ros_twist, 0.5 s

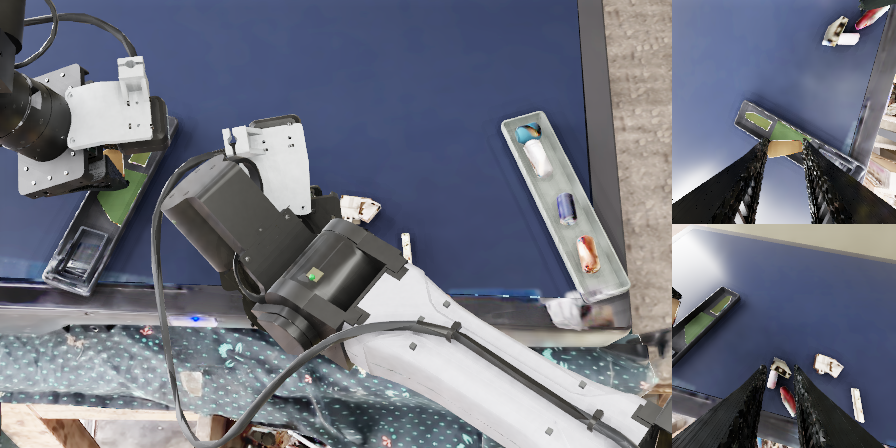R 442 111 172, 75 11 -65, 15 -99 1, 30. L 493 261 173, 22 -36 -91, -98 -12 -19, 39. Camera -15 21 940, 50 5 -87, 1 -100 -5

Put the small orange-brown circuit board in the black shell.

right_twist: {linear: {x: 0.000, y: 0.002, z: -0.005}, angular: {x: 0.00, y: 0.00, z: -0.01}}
right_gripper: {position: 0.031}
left_twist: {linear: {x: 0.000, y: 0.002, z: -0.005}, angular: {x: -0.01, y: 0.01, z: 0.00}}
left_gripper: {position: 0.035}
